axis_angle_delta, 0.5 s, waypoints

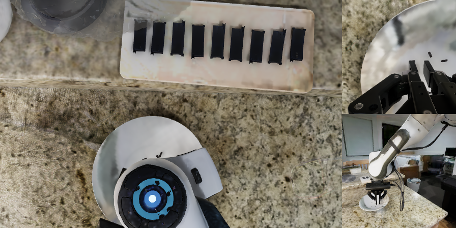R 511 248 28, -3 1 -100, 34 94 0, 17. Camera 554 222 803, 12 1 -99, 3 -100 -1

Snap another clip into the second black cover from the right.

position: -0.5 -0.6 -0.4; rotation: -0.50 -0.82 -0.30 1.5; gripper: 1.6
